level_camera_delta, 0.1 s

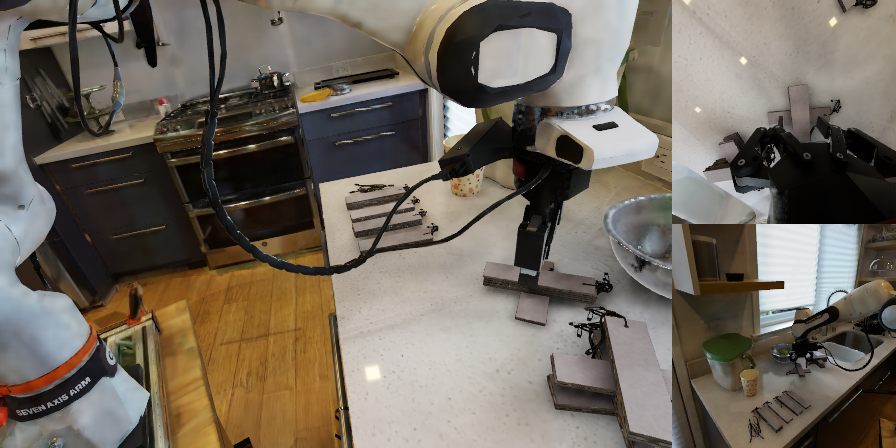R 210 326 385, -3 100 0, 60 1 80, 64. Camera 369, -8 49 87, 99 17 0

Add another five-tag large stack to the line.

R505517501500500497499
